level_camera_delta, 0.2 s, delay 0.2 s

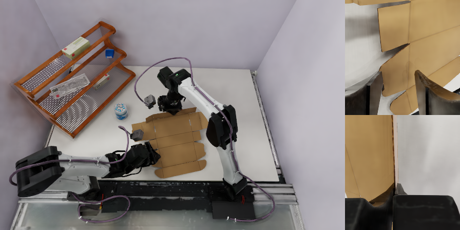R 40 847 526, -24 97 -6, -22 1 97, 2. L -43 930 340, 47 61 64, 81 -59 -4, 44. Camera 969, 4 85 52, 100 -5 0

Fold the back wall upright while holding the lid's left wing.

R500502500499500500498 L521480499496493519501
